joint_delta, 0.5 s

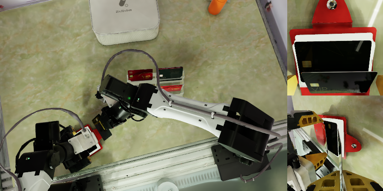R joints 54 116 81 -24 -38 44, 196 136 94, -27 68 -68, 23 -64 -73, 1. L joints -9 62 27 -50 12 65, 146 251 37, 6 -21 -98, -95 -31 1, 92. Camera 144 17 808, 16 -4 -99, -23 -97 0

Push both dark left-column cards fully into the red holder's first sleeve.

R500500500500500500499 L348586561453365343501
